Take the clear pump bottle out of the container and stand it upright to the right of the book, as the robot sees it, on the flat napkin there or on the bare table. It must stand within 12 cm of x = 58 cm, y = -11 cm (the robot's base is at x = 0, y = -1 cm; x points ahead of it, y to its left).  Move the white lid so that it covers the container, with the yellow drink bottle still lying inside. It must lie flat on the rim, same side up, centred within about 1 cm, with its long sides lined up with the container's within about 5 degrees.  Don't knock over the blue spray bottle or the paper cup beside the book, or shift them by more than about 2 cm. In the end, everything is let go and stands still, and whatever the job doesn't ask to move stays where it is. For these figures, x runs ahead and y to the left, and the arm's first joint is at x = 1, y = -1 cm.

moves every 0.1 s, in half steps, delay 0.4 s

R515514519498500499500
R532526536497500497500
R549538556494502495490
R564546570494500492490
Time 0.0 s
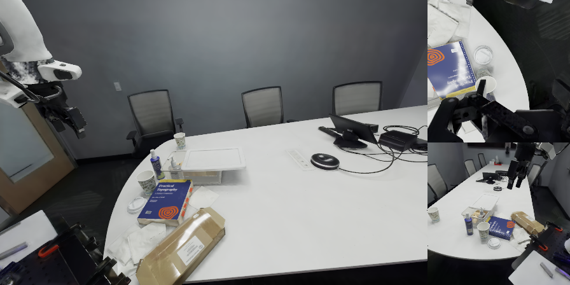C527 R379540364484597516408479533088e360441243

R572552579494500492492
R558540564494498495500
R558540564494498495493
R561538567495498493493
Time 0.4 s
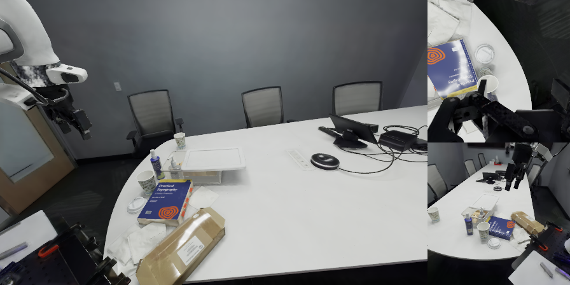C527 R382543367485598515408480534082e362439249

R569542574494498492495
R556534560495498493500
R556538563495498493494
R561540567495500493494
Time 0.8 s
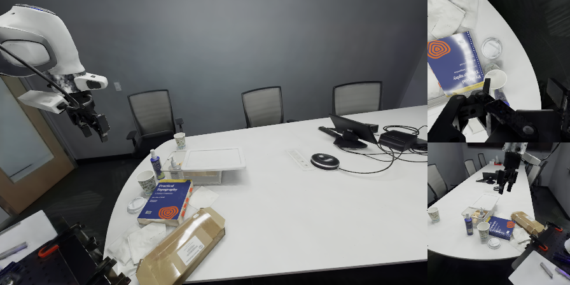C527 R390550377487599512408484536071e367435265

R567542572495500490494
R556534560495500493500
R556536563495502493494
R558538567495502493494
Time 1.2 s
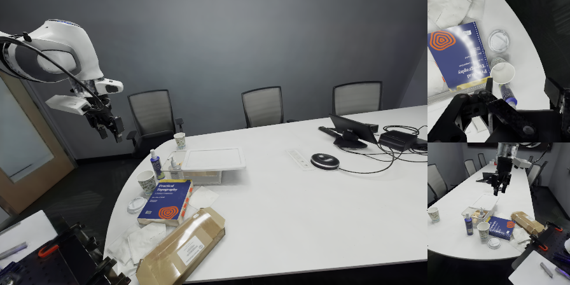C527 R396555383489599509408487536068e371435276

R566542574497504492494
R555534562497504492500
R556540563497504492493
R559542566497504492494
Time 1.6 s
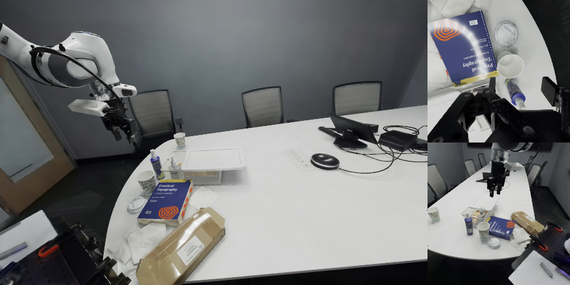C527 R403561391492599506407490535062e376437288

R566546571497504492495
R555536559495504493500
R556542560495504493493
R556548563494504492494
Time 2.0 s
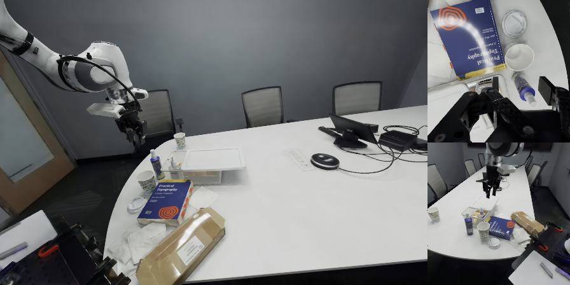C527 R409567399494600504407493536055e381440299

R561554567495504490495
R549544554495502493500
R547550552497502495500
R547552552
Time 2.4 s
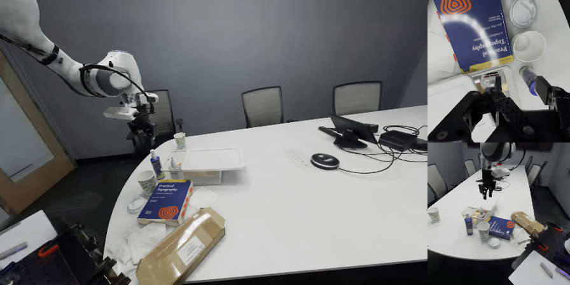C527 R417574407497600502407496537045e386446310

R550552552
R547548549
R542544543
R538538539
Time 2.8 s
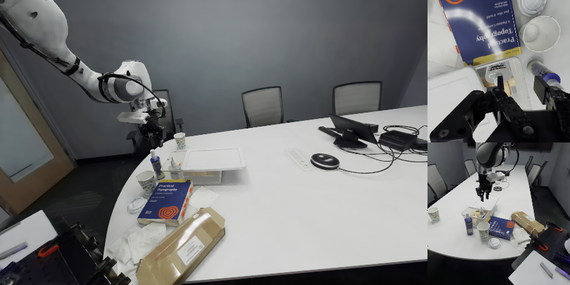C527 R422580413498600500407498537046e390451317

R533530532
R530524529
R527520524
R526516522
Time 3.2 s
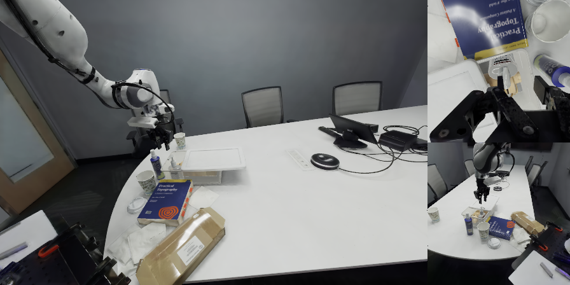C527 R426588418498600499408499538046e393458324

R525514520
R524514518
R524514518
R522510514
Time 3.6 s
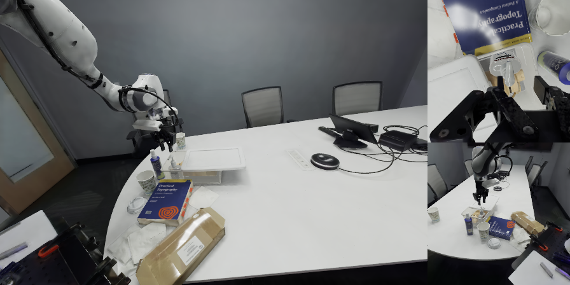C527 R428592421498600499408499539046e394462328

R521506513
R518502510
R517498507
R517496507
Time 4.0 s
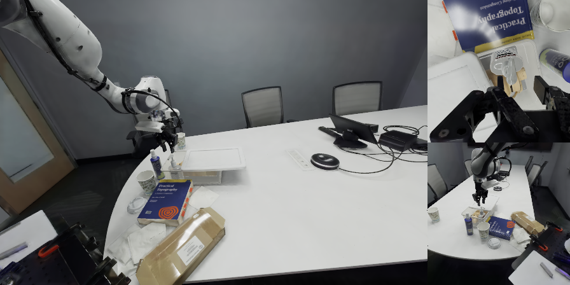C527 R429594423498600499408499539046e395464329

R516496506
R513498506
R507500504
R504502501
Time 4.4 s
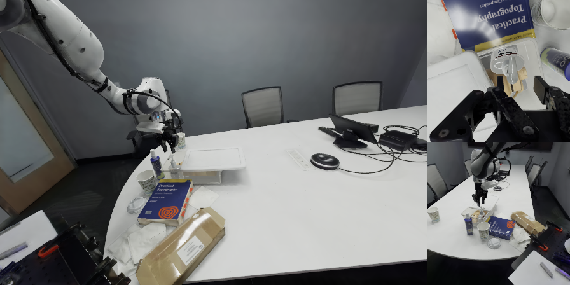C527 R430595423499600499408499539046e396465330

hold
hold
hold
hold
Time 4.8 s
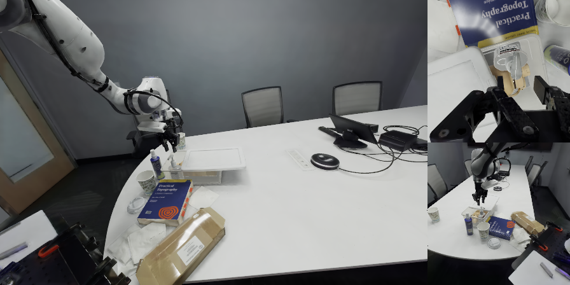C527 R432595424500600500408500538046e396465330

hold
R500522500
R500548500
R498568499
R497576500
R499570502500498500500
R502556504
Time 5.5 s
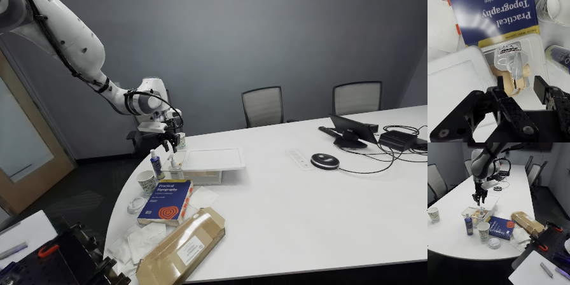C527 R432597424500600500407500538046e396467331

R503542505
R503532505
R502524504
R500522503
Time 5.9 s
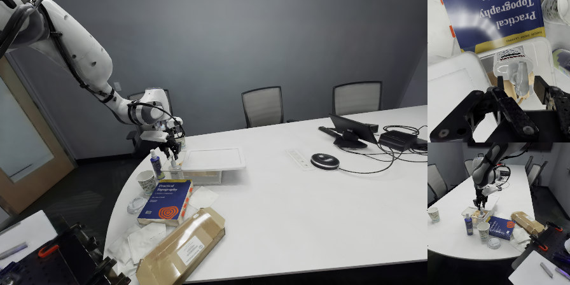C527 R431607423500600500407500537046e398471334

R500520503
R500520503
R500520503
R502514501
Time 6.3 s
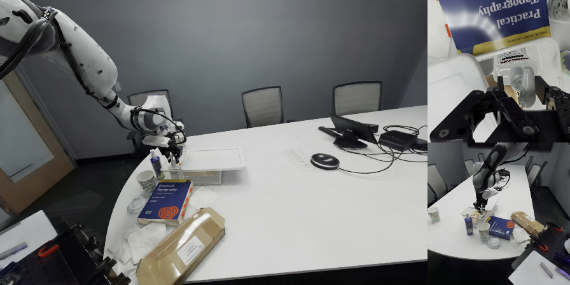C527 R432612424500600500407500537046e398474336

R502508501
hold
hold
hold
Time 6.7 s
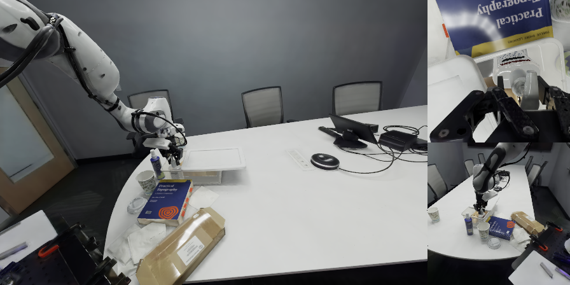C527 R431615424500600500407500537046e399476337

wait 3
R498502496500498500460
R495502493500498500460
R495500493500498500460
R495500493500500500466
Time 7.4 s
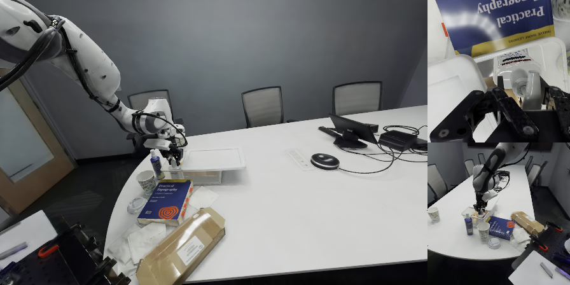C527 R432615424500600500407500537046e399477337

R495500493500500500475
R495500493500500500476
R495500493500500500476
R495500493500500500476
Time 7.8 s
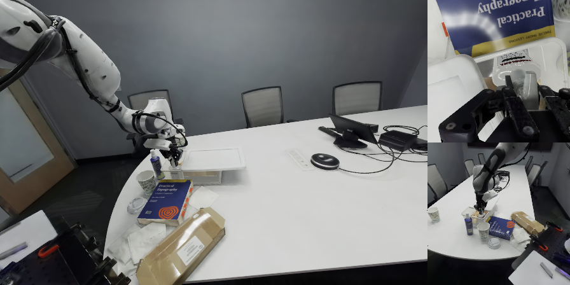C527 R432616424500600500407500536025e399477337

R495500493
R495500493
R495500493
R495500493
R491488489
R485478484
R482446479
R479416476
R480374480
R482344481
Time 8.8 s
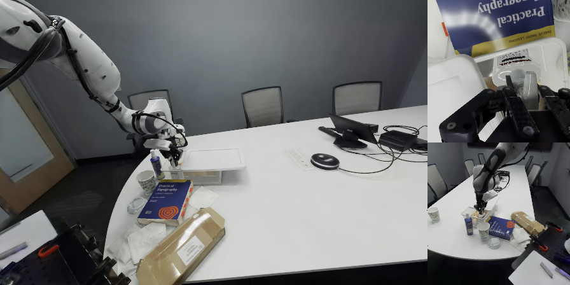C527 R432616424500600501407500536024e399476337

R482324481
R482320481495502503490
R490334469495506503490
R500352460495512503490
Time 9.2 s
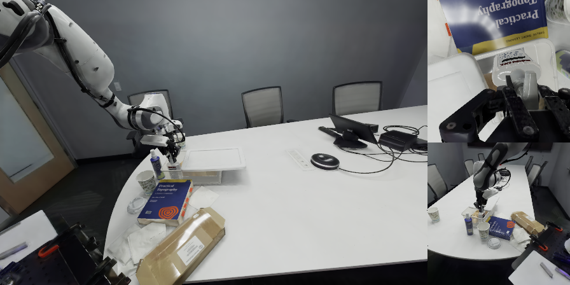C527 R431605424501600502407500536024e397469333

R518402444496528505490
R533442433496544505490
R545480422498552506490
R549500420498556506490
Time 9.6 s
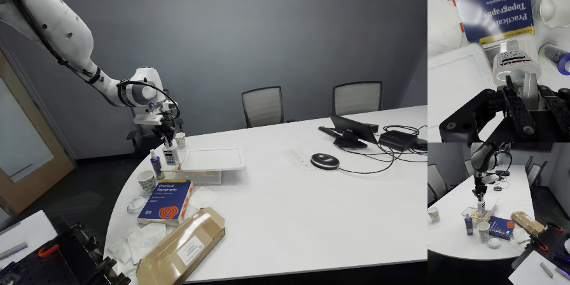C527 R431583423502600502407501536024e393459325

R534502440499544507490
R535502445503546505490
R538500448505550504490
R528496458505542504490
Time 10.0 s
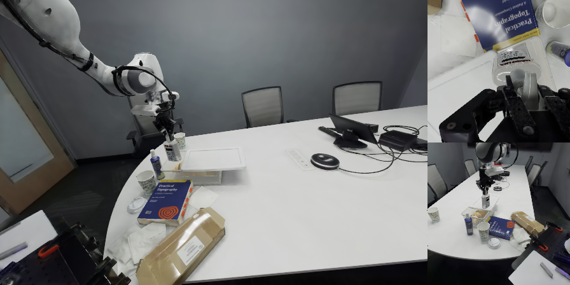C527 R439575413503600499416503554024e392453319

R534496452505544504490
R539496449505548504490
R530494460505540504490
R537498455505544504490
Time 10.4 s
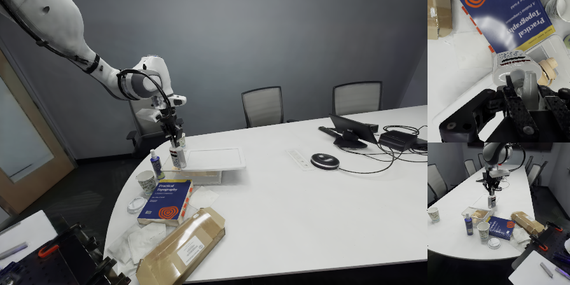C527 R447579405502600498428503569024e394452317

R539502452505550504490
R528498466505540504490
R528504466505544504490
R529510467505550504490
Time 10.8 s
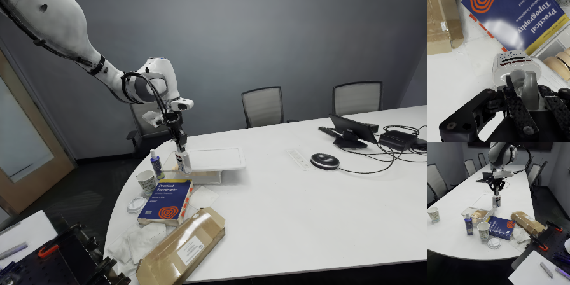C527 R454581397502600498442503581024e395452315

R533530462505548504490
R539546462505542504490
R531544474505532504490
R522560487503522503490
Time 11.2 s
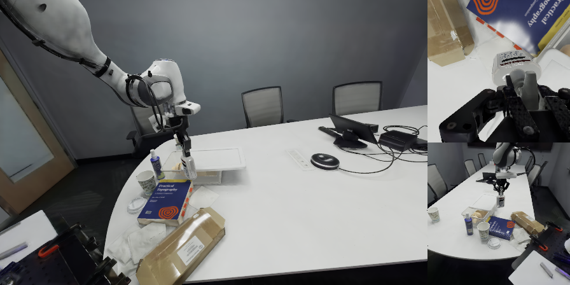C527 R460583391502600498457503590024e397452314

R511574499503514503490
R506586505503510503490
R503568508505510504490
R502566513505508504490
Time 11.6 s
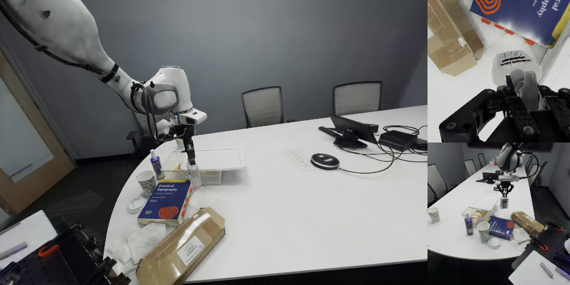C527 R466589384502600498473502596024e399454315

R501560517505506504490
R501556520505504504490
R503550521505504504490
R504544522505504504490
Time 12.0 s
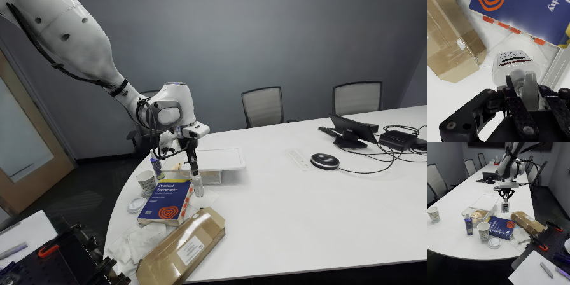C527 R467600382502600498476503597024e402458320

R507534525505504504490
R507526525505504504490
R507522525506504505490
R506520524506504505490
